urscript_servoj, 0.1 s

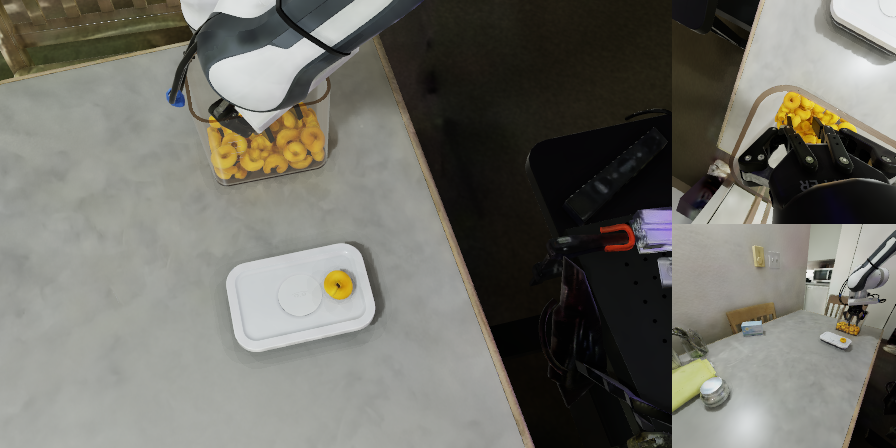R joints -26 35 -10 -106 2 132 28, 481 -355 61, -17 3 -98, 90 42 -14, 41. Camera 554 161 819, -12 -43 -90, -96 27 0
servoj([-0.4518, 0.6150, -0.1706, -1.8527, 0.0353, 2.3003, 0.4928])
rq_move(136)

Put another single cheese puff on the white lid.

servoj([-0.4510, 0.6119, -0.1709, -1.8540, 0.0353, 2.2933, 0.4942])
rq_move(139)
